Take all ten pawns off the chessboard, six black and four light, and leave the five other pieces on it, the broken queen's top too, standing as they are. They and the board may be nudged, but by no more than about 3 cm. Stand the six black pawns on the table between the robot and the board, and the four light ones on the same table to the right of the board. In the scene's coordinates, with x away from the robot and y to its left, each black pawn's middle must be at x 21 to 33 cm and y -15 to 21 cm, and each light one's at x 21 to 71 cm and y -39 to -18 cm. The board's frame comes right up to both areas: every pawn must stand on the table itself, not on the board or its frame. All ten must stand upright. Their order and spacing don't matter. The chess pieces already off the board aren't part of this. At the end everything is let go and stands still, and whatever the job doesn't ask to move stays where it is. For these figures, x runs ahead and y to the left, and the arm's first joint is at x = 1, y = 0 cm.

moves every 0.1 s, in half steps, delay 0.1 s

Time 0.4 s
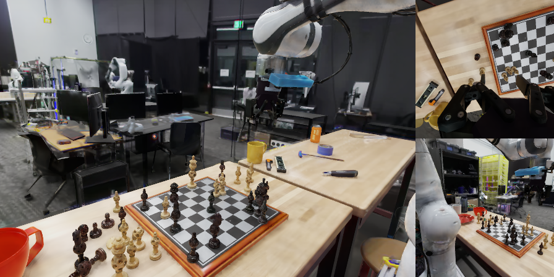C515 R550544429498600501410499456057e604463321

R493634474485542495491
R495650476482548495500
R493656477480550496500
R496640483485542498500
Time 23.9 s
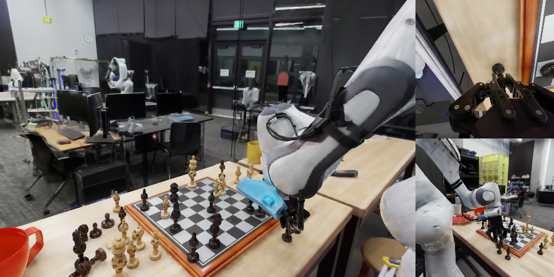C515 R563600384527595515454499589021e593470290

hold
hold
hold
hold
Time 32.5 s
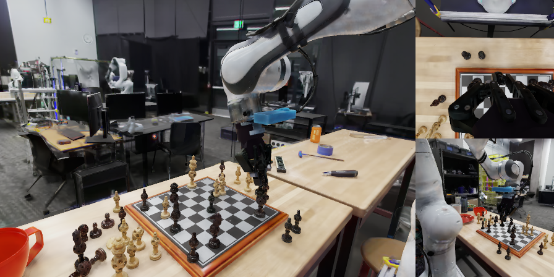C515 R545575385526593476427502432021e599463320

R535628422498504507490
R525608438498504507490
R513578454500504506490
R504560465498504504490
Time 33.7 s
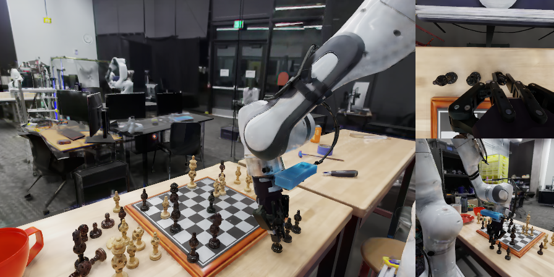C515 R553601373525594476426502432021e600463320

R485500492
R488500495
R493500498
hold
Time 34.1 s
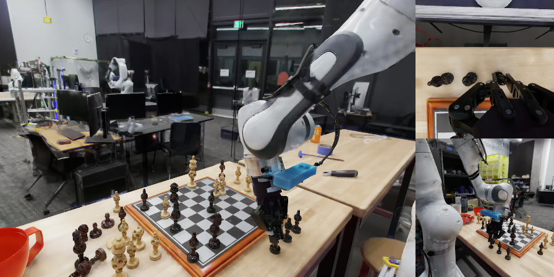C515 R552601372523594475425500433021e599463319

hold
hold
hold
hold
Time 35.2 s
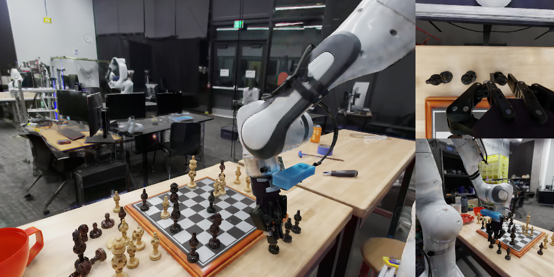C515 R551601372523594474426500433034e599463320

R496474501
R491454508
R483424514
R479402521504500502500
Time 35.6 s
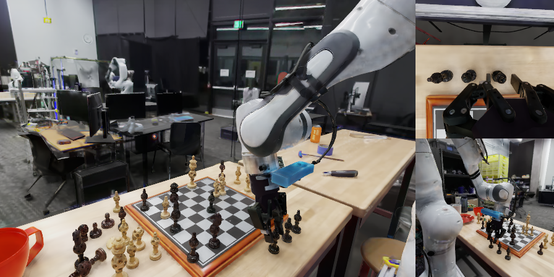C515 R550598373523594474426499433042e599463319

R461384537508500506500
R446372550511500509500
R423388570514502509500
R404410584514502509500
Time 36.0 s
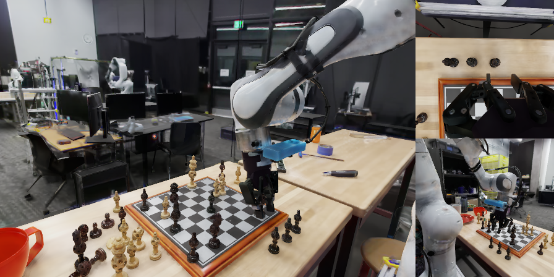C515 R542582382519596478426499432042e600463318

R389450595512502508500
R378482601509502508500
R371510605508504506500
R368524610510506505500
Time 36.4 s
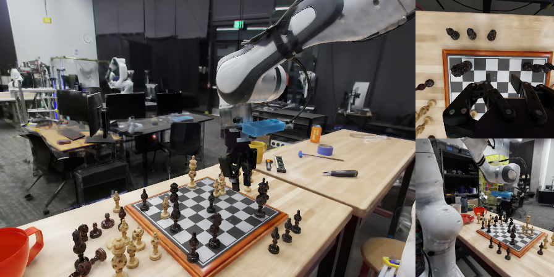C515 R526576395513598485427499431042e594464325

R386536594510506505500
R405542580510506505500
R443530553507504502500
R469512532506504500500
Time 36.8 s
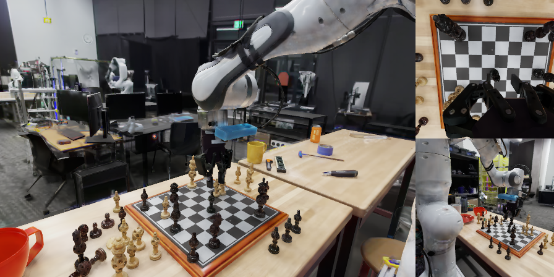C515 R512582406509599487427498432042e584466336

R488496516504504499500
R495486510507504499500
R498482507507504499500
R501484504506504498500
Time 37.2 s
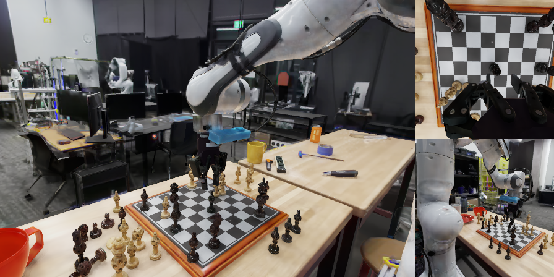C515 R509584408509599487427498432042e581468340

R504486505506504498500
R507490502
R510492502
R510494499
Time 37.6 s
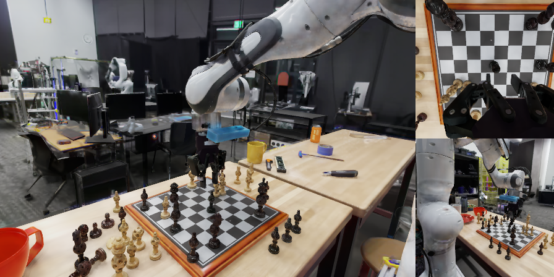C515 R508582409509599489426499433042e581468340

R509498498
R507500496
R508502493
R506504495
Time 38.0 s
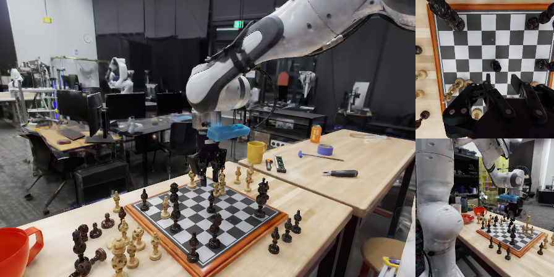C515 R509582409509599490426500433042e581467339

R505502496
hold
hold
hold
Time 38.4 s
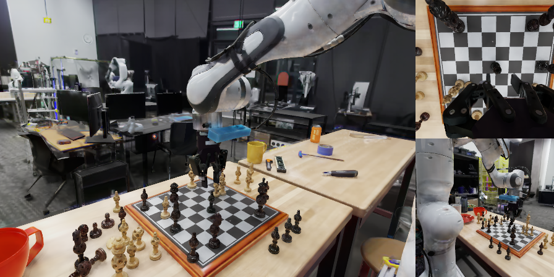C515 R510582409510599490426500433042e581467339

hold
R503520497
R505542496
R506560495
R503574497
R498572501
R495564504
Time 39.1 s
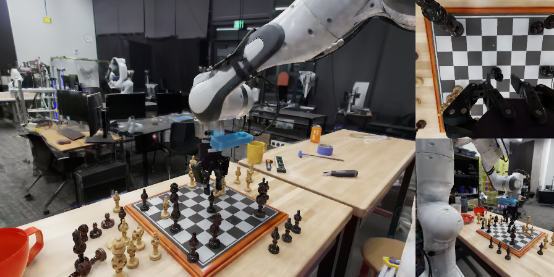C515 R512588407510599489426500433042e581467340

R491546508
R489528509
R489518512
R489512512
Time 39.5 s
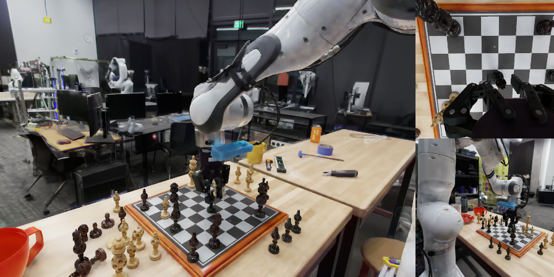C515 R512594406511599489426500433042e580468341

R489512512
R489512512
R491512511500498503460
R494512508500498503460
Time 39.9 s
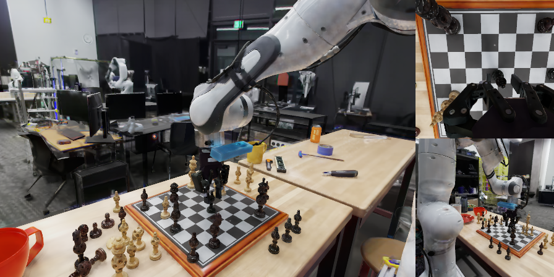C515 R511595407510599490426500433039e579468342

R495508507498498501461
R497504505500498500471
R498500504500498500480
R498500501500498500480
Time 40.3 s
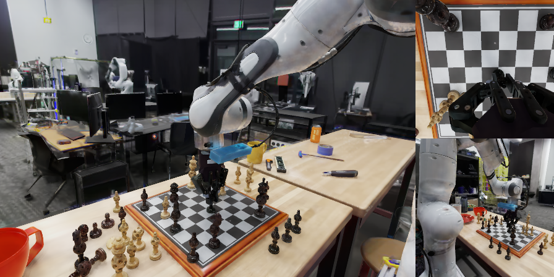C515 R511596407509599490426500433020e579469342

R498500501500498500480
R498482504
R497466505
R500440500500498500490
R506420489499494498490
R528402457499492498490
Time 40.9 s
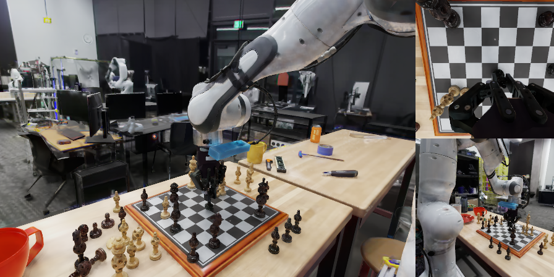C515 R509592409509599490427500432020e580468341

R548392424499488498490
R573396386499486498490
R592408356500484500490
R606426333498484501490
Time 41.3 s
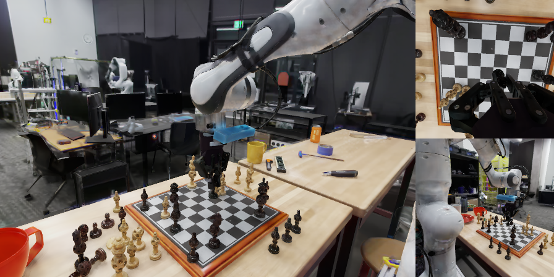C515 R514578400511599490431501427020e589465331

R615442322500484503490
R615488325498484504490
R613528332500484506490
R600580359500486506490
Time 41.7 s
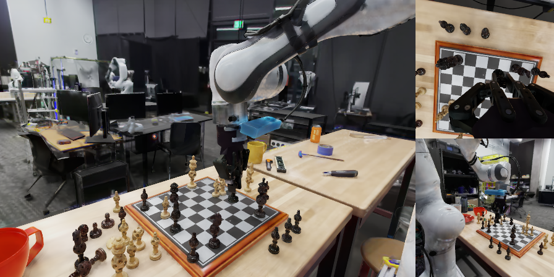C515 R528573379513599491439501421020e604464314

R583614388500486506490
R560620423500490506490
R542614448500492506490
R526590466500494506490
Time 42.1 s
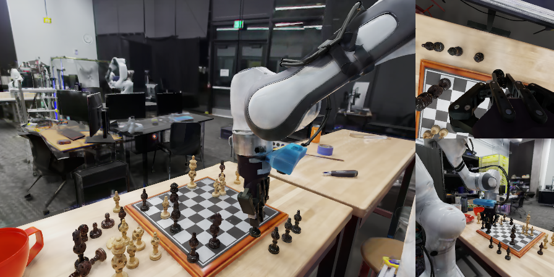C515 R537587367513599492444501417020e612465307

R515572474
R508556479
R505546482
R502530485
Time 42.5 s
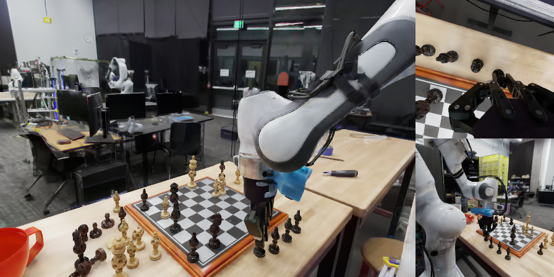C515 R540598365512599494447501415020e610465309

R501520486
R501510486
R501506486
R501504486
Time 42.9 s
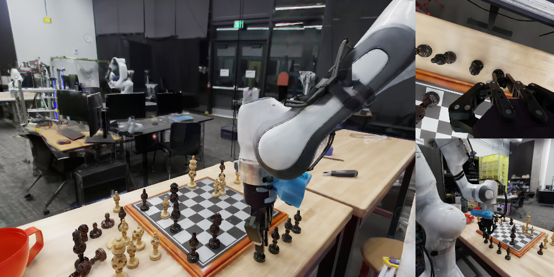C515 R540600365512599493447501415020e608464311

R501504486
R501504489
R503502495
R504500499
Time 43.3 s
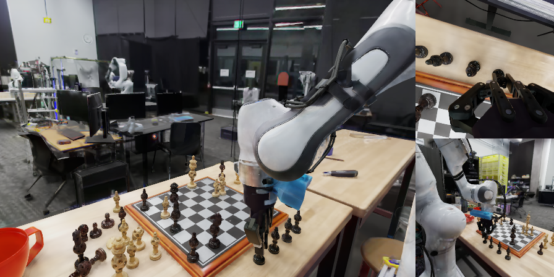C515 R540601363512599492446500416020e608464310

R506500500
R506500500
R506500500
R506500500
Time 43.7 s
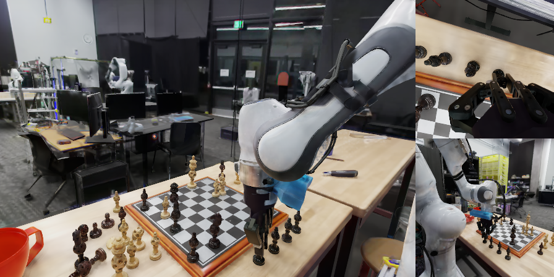C515 R540601363511599492446499416020e608464310

R504500502
hold
hold
hold
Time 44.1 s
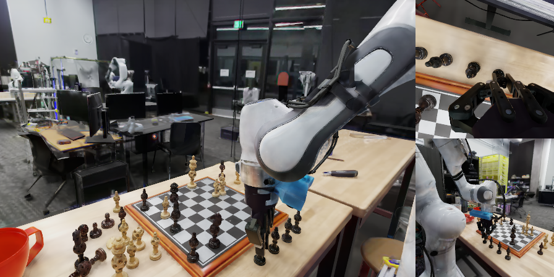C515 R540601363511599492446499416020e609465309

hold
R500498500499500498522
R497498500499500498522
R497496500499500498522
R496494498499500498514
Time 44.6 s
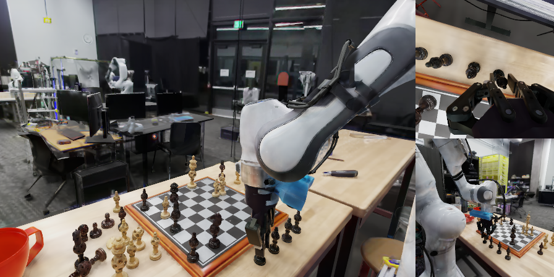C515 R540601363511599492446499416038e609465309

R493470501
R491448502
R484412506500496500500
R477384510500494500500
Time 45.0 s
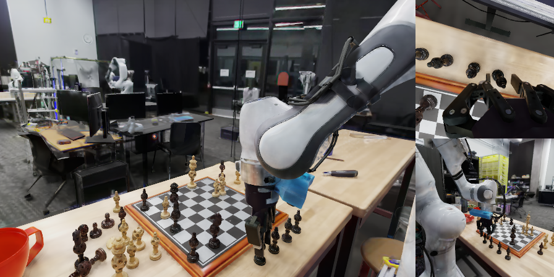C515 R540597363512599492446499416043e611465307

R451360508501488502500
R430344505502484499500
R391360497502480499500
R361380486500476497500
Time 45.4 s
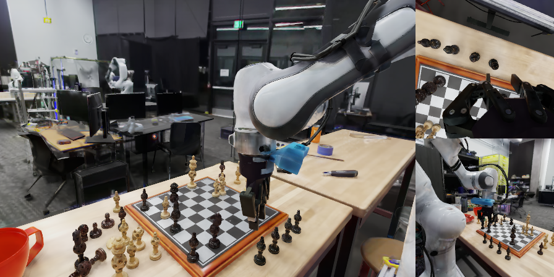C515 R532578364510599494452500412043e614466304

R334416480497476497500
R317446476495478494500
R326504477493480492500
R339550476492482491500
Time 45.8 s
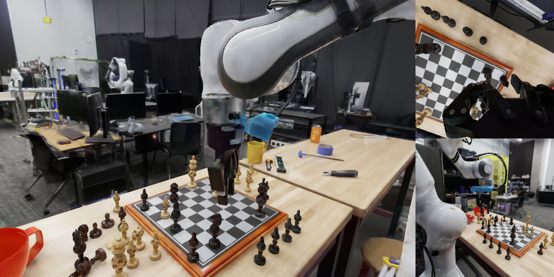C515 R511566361509600498465501406043e607465310

R391590484495488491500
R434610494496496493500
R466582503
R481546509
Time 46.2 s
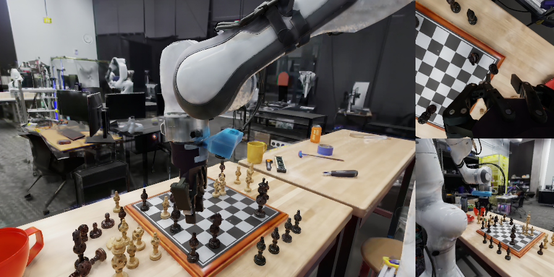C515 R499580357512599493470497405043e593464319

R487516509506502498500
R488500511507502499500
R490494506507502499500
R491496502
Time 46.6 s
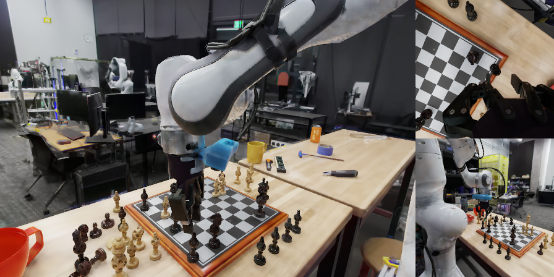C515 R498582358513599495470499405043e590464321

R494498502
R498502504
R500504503
R501504502
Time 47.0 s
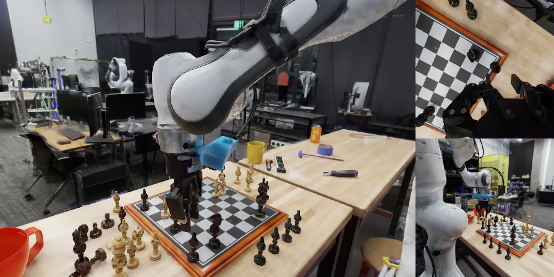C515 R497581359513599496469501405043e590464322

hold
hold
hold
hold
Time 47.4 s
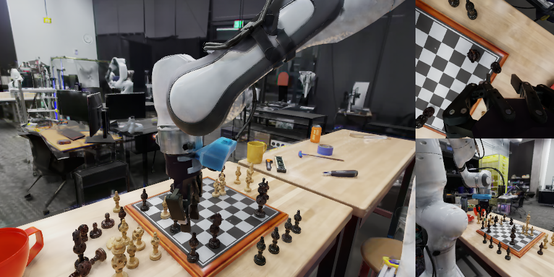C515 R497582359513599496469500405043e589464322

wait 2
R504520499
R507540499
R510560499
R513574497
R513570497
R513560497
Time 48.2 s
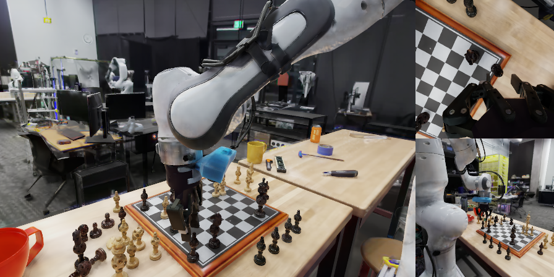C515 R498590358514599495470500405043e586464324

R509538498
R507520499
R504510499
R504504499
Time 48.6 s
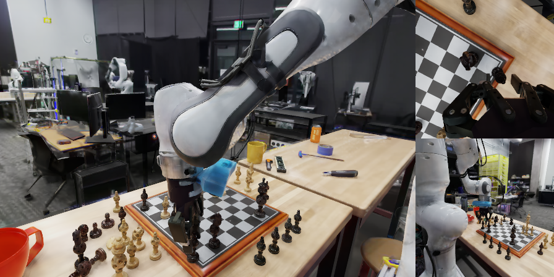C515 R499594358514599495470500405043e584465326

R506504500
R506504500
R507506499501500502460
R506504498501500502460
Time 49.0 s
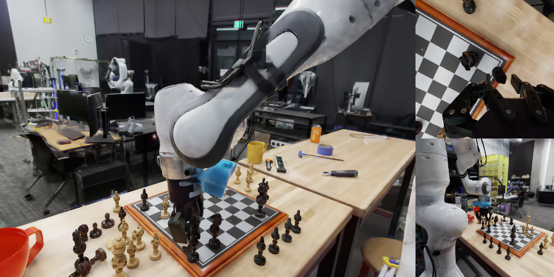C515 R499595358514599495470500405040e584465326

R504502499500500500461
R503500500500500500471
R503498500500500500479
R503498500500500500479
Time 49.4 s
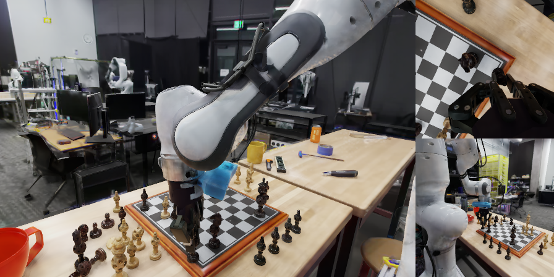C515 R499595358513599496470500405022e584465325

R503498500500500500479
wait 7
R500482500
R497466503
R494440502
R493420501499502498490
R498392501497506500490
R507372499497512500490
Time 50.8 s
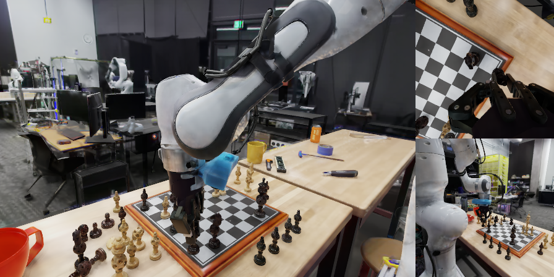C515 R499587359513599497470501405022e589464322

R543362494496516501490
R572358488494518502490
R608398480494520502490
R632440472494520502490
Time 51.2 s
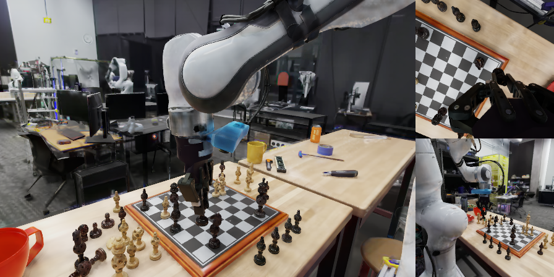C515 R507568360514599497463503407022e601464314

R627526466494520502490
R610590465493520504490
R579632466494520505490
R553650472494520505490
